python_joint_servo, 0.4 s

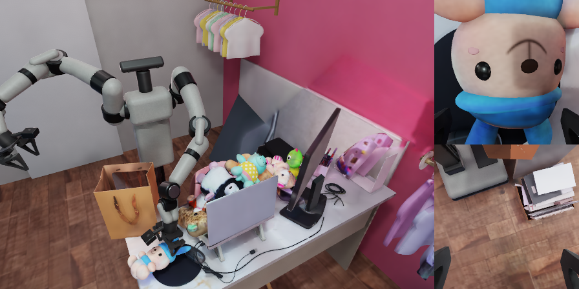R joints -70 139 -79 -100 34 -37 -84, 127 -489 409, 14 38 -91, 94 -35 0, 89. L joints -58 -7 -82 -56 40 48 -23, 499 -117 97, 8 -24 -97, -97 -23 -2, 89. Torso joints 681. Base. Camera 1144 -239 1013, -73 39 -56, 47 88 0
right.servo_j([-1.213, 2.419, -1.374, -1.737, 0.590, -0.643, -1.471])
right.gripper.move(0.089)
left.servo_j([-1.019, -0.123, -1.427, -0.972, 0.694, 0.833, -0.407])
left.gripper.move(0.089)
torso.move(0.681)
base.move(0.000, 0.000, 0.000)

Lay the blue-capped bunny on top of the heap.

left.servo_j([-0.955, -0.198, -1.427, -0.848, 0.624, 0.789, -0.433])
